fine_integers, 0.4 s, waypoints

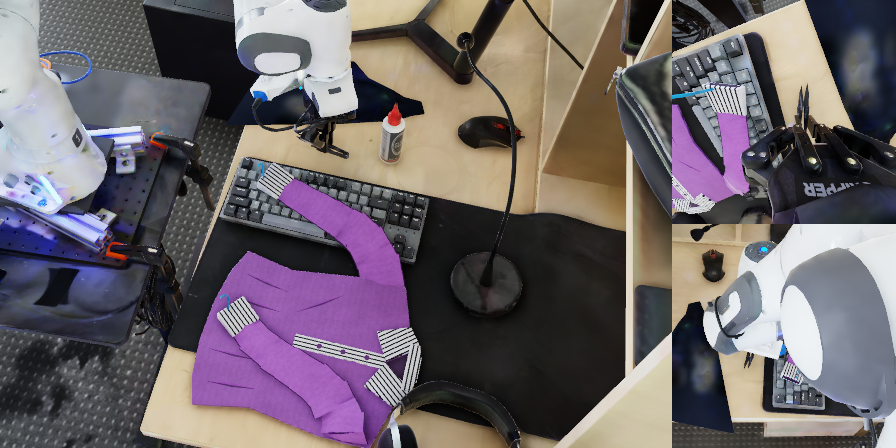R 458 133 51, 0 0 -100, 32 95 0, 18. Camera 608 -701 1120, -8 52 -85, 99 16 1
45814,13275,5120,-5150,-30968,51,1805

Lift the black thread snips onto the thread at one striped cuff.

45834,11905,8215,-3350,-31233,126,1785
